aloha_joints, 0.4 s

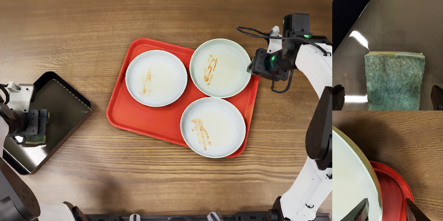R joints -5 117 81 -42 -17 8, 428 -237 44, 23 28 -93, -17 -93 -32, 35. L joints 32 95 51 -32 8 34, 284 399 41, 30 1 -96, -4 -100 -2, 82. Camera 29 31 901, 31 -1 -95, -2 -100 0
[0.553, 1.649, 0.886, -0.553, 0.137, 0.591, 0.88, -0.089, 2.048, 1.419, -0.729, -0.290, 0.148, 0.37]

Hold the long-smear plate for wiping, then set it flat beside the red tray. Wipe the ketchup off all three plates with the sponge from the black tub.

[0.567, 1.670, 0.840, -0.514, 0.172, 0.623, 0.67, -0.069, 2.056, 1.394, -0.715, -0.274, 0.175, 0.00]
